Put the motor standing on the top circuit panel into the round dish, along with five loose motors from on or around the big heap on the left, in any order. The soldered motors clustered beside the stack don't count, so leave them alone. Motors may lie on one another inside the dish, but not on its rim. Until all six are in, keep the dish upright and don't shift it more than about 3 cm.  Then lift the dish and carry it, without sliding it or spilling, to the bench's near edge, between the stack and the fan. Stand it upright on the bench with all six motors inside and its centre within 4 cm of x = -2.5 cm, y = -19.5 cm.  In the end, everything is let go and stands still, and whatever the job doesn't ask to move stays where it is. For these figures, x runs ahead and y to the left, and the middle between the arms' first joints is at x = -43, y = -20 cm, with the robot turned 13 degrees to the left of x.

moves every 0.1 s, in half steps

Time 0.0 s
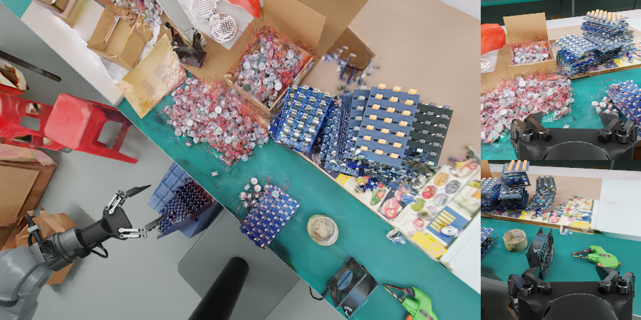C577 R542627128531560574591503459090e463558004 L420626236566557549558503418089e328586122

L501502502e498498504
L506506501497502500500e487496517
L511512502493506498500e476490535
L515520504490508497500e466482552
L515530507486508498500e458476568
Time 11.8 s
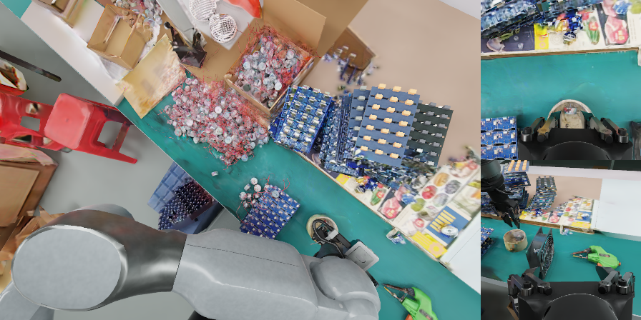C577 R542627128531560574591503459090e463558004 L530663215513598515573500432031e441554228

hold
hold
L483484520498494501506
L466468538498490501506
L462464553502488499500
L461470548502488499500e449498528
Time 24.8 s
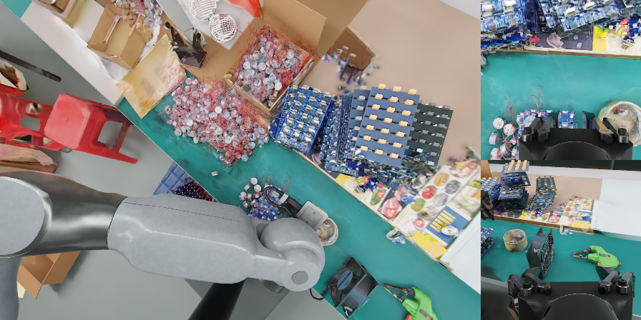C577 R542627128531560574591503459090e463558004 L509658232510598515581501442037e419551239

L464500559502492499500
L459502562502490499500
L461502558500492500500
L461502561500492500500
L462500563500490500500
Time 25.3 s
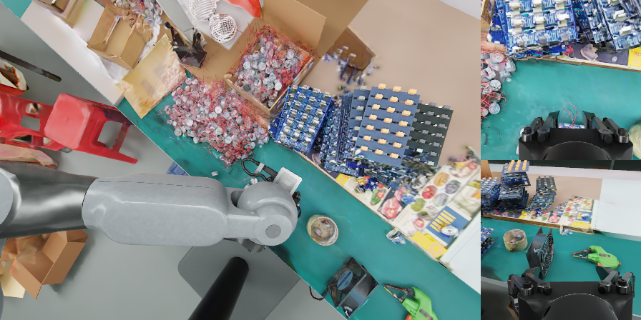C577 R542627128531560574591503459090e463558004 L499659247509598516585500448037e409550241

L460502564500490500500e470484507
L462502563502492499500e473482507
L459502565503492500500
L459502565501490502500
L460504564500490500500
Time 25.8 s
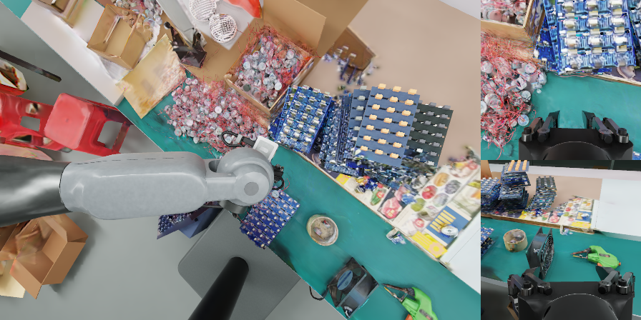C577 R542627128531560574591503459090e463558004 L489660262508598517589500455037e402547243

L460506564500490500500
L475506541
L479512533500496500500
L478518531500496500500
L473520537501494502500e497496500
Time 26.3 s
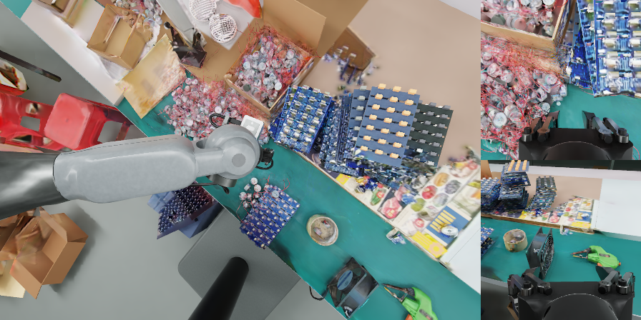C577 R542627128531560574591503459090e463558004 L482662272507598518591500460037e399548243

L484512522e503490500
L490510517
L495514514
L491516514
L490516510
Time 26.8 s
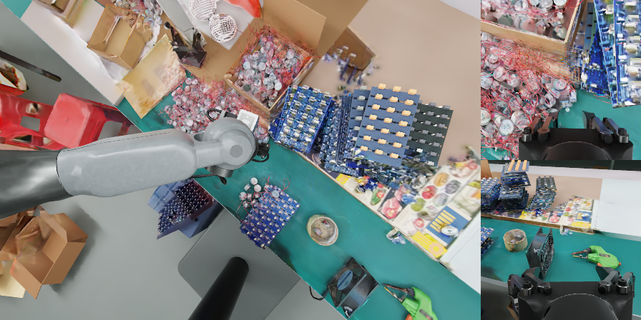C577 R542627128531560574591503459090e463558004 L480665276507598518592501460037e399548243

L494512509
L495512506500498500500
L495510506
L495510506e508490501
L495510506e510490500
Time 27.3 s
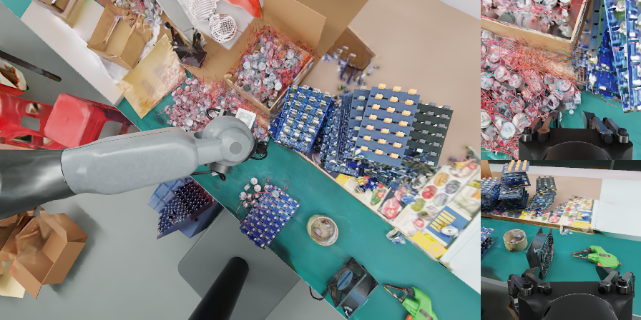C577 R542627128531560574591503459090e463558004 L478668278507598518592501461037e400548243

L498504507
L501500504
hold
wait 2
L504518505
L504538509
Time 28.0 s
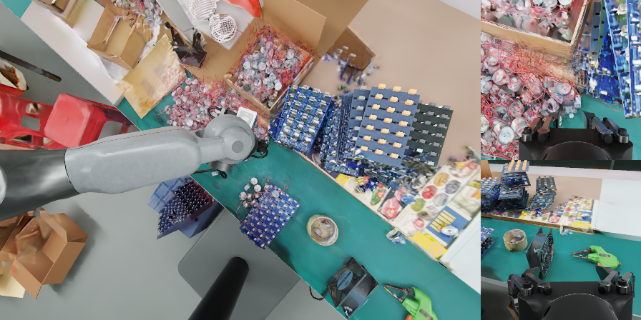C577 R542627128531560574591503459090e463558004 L479670279507598518592500461037e401548242

L500546507
L498542507
L499528506
L495522504e518500497
L497512502500500500475e512494499
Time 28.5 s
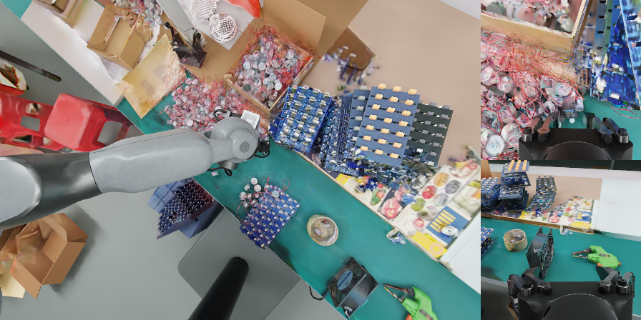C577 R542627128531560574591503459090e463558004 L479678280507598518592500461033e406552241

L498502504500500500475
L500498503500500500483
L498498501500500500489
L500498500500500500489
L500500500500500500489
L498486497
L498470494
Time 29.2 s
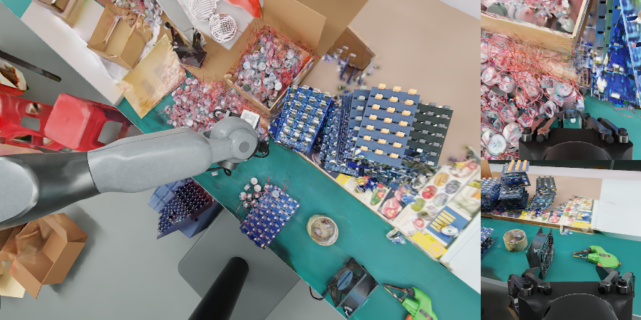C577 R542627128531560574591503459090e463558004 L479678280507598518592501461024e406551242

L499446496
L502430496
L504452499
L506482498
L498502494
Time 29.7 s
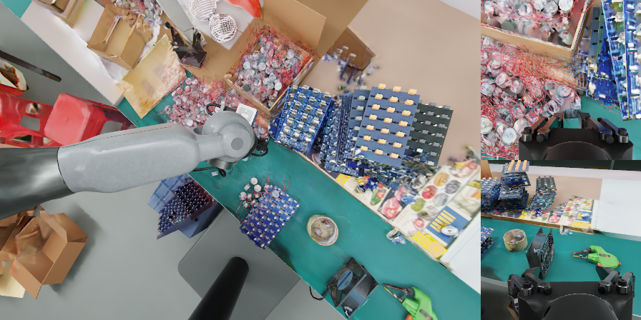C577 R542627128531560574591503459090e463558004 L479667280507598518592500461024e402545243

L498502497
hold
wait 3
L513482481500514500490
L526462464500526500490
L538454454500534500490
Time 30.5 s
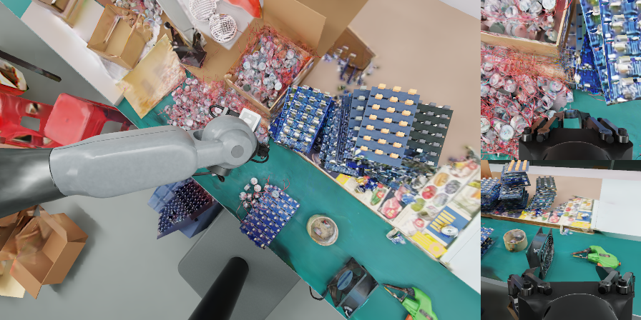C577 R542627128531560574591503459090e463558004 L482663275509598517587501450024e402542243

L538462454500538500490
L539474449500540500490
L540480446499540498490
L541486445499540498490e538458494
L540492446502540499490e550450491
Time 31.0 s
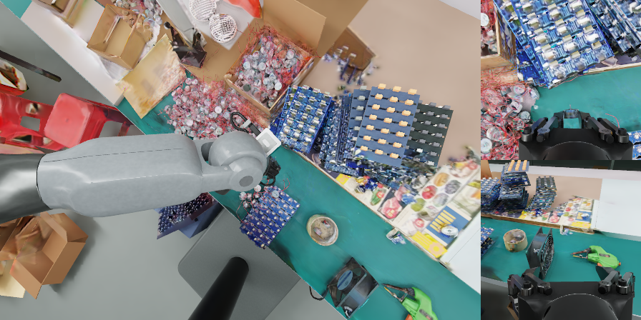C577 R542627128531560574591503459090e463558004 L491658263514598512567499425024e406536243

L536494451503540500490
L535498450501538502490
L538498447501538502490e553468484
L541498445500540500490e562458479
L537496453503540500490
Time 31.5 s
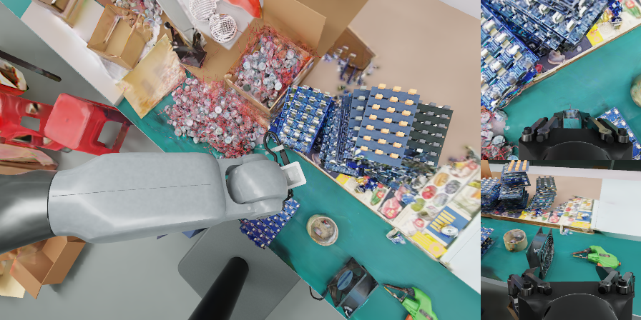C577 R542627128531560574591503459090e463558004 L502657248518598506532500405024e420528239

L535500452501538502490
L538498447500538500490e559470472
L539498449500538500490e567462466
L535496457503540500490
L538498457503538500490
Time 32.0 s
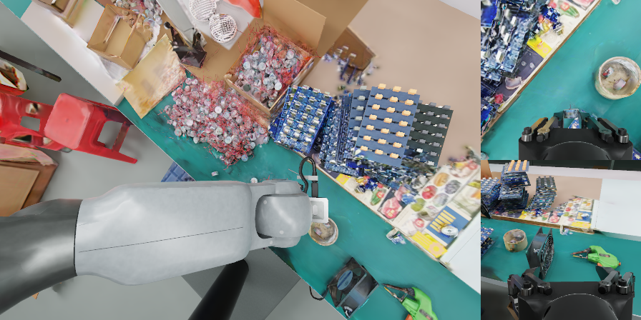C577 R542627128531560574591503459090e463558004 L512657234519598500497500400024e433523232

L539498452502538499490e554484465
L541498450502538499490e556484464
L537498456503538500490
L540496456500538500490
L540500453500538500490
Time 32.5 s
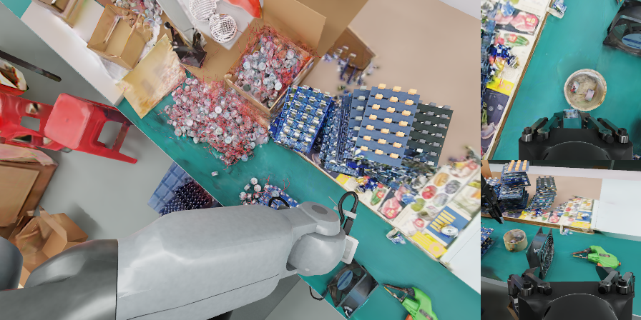C577 R542627128531560574591503459090e463558004 L522657221518598493462500407024e445522225

L539504452502538499490
L538512450500538500490
L537518453501538502490e512562503
L533536461500530500490
L527550465496522498490
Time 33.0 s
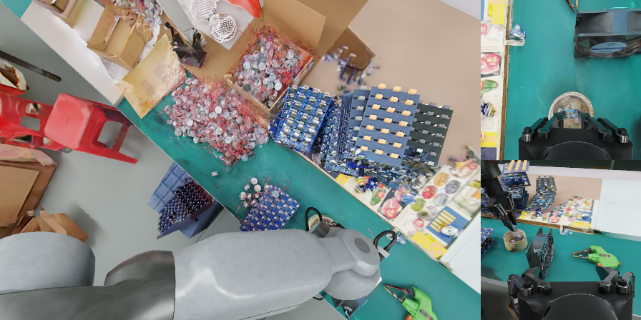C577 R542627128531560574591503459090e463558004 L530661210515598489436501423024e450531222

L513550483497512500490
L507542492
L506532501
L504530499
L503520498
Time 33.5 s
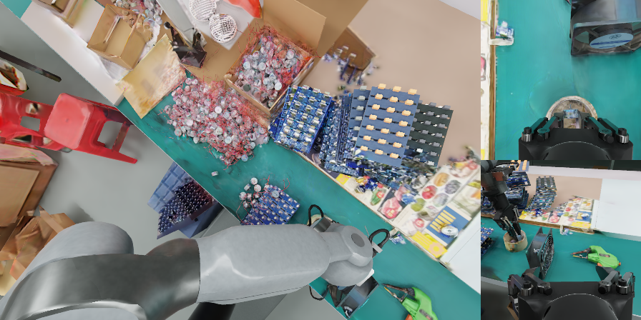C577 R542627128531560574591503459090e463558004 L531673208514598487432500427024e451544222

L503514498
L503504500502500499514
L502500499500500500508
L502500499500500500505
hold
